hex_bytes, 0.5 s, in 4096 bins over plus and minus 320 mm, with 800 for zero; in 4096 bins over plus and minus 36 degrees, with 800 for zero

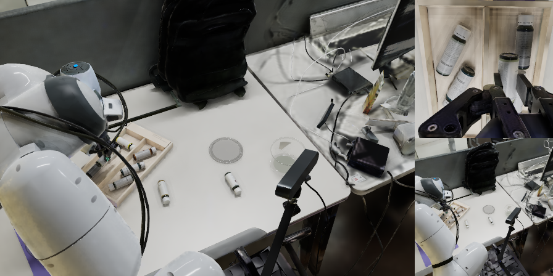R -318 920 745, 0 100 1, -85 -1 53, 20. Camera 1002, 0 75 66, 100 0 0

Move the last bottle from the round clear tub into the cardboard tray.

8017FF802800800800DE6
